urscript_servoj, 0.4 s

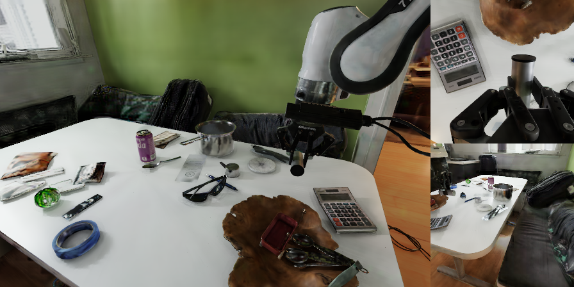R joints 3 7 7 -142 0 155 67, 491 87 135, 7 3 -100, 85 53 8, 31. Camera 240 562 433, 71 -56 -43, -63 -78 -3
servoj([0.0455, 0.1283, 0.1227, -2.4777, -0.0051, 2.7080, 1.1720])
rq_move(165)

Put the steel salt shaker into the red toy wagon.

servoj([0.1651, 0.0497, 0.1730, -2.5795, -0.0683, 2.7690, 1.6198])
rq_move(254)
